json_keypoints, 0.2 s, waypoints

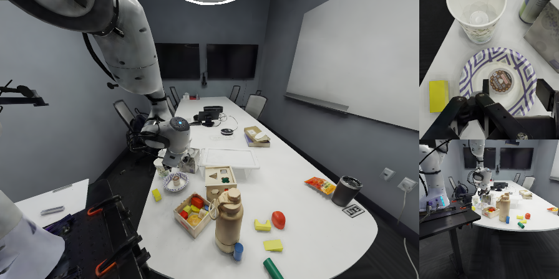R 485 132 132, 10 45 -89, 98 -19 1, 62. Camera 221 -412 597, 62 64 -45, 72 -70 -1
{"arm": {"points": [473.2, 78.3, 238.7, 444.5, 140.3, 131.9, 524.7, 124.6, 132.5]}}

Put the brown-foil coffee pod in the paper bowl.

{"arm": {"points": [468.3, 77.2, 249.0, 438.3, 139.5, 142.7, 518.4, 123.2, 142.0]}}
